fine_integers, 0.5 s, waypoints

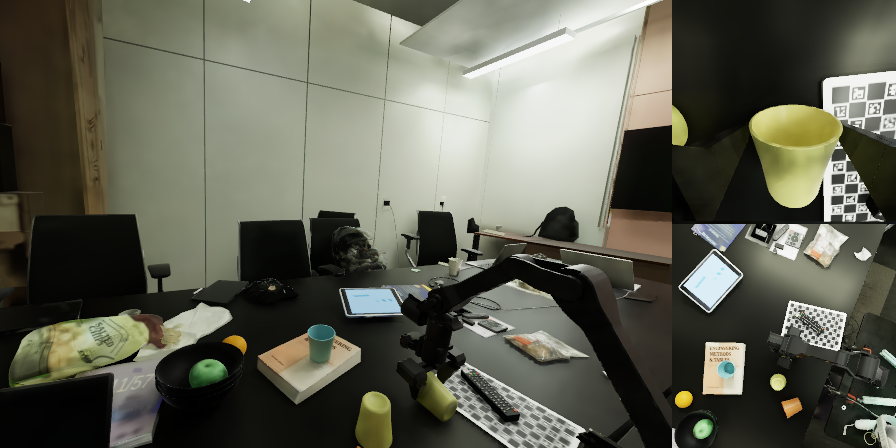R 411 35 40, 10 0 -100, 9 -100 1, 86. Camera -30 534 518, 89 -44 -13, -44 -90 6
41101,3485,4032,31337,1431,1525,8600

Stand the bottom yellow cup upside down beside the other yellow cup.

38277,3189,3493,29553,1325,11328,8597
